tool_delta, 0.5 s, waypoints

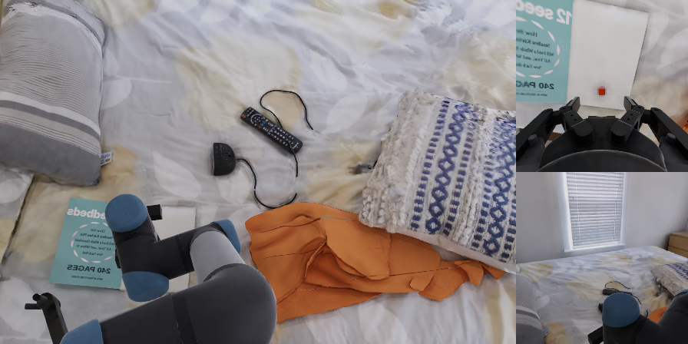R -247 1115 395, 0 100 -1, 99 0 15, 85. Camera 1208, 0 86 51, 100 0 0

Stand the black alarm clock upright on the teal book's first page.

R669566495500500502501
